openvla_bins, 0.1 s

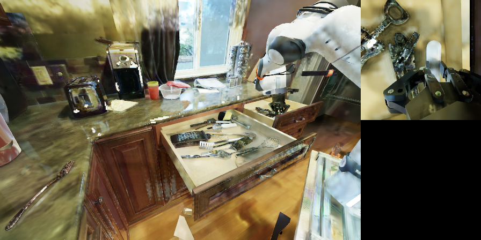R 700 -31 954, 28 90 34, 30 25 -92, 26. Camera 336, -3 -88 -48

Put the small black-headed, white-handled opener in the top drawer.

128 129 129 128 128 128 0
